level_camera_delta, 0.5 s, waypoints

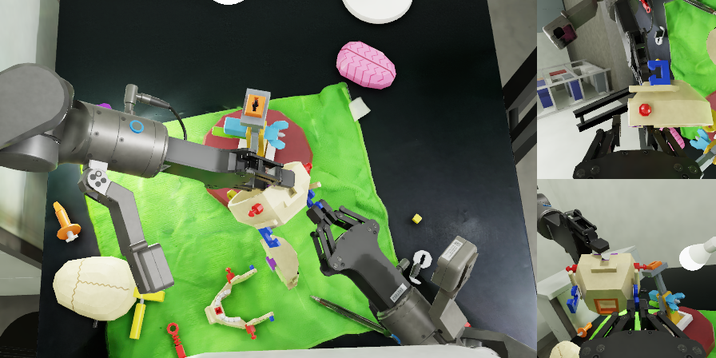R 58 708 189, -66 -17 74, 66 34 67, 5. L 9 646 204, 85 53 -4, -52 85 9, 27. Camera 891, 0 95 31, 100 0 0

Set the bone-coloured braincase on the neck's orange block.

R500500500500500500495 L506506499500500500497
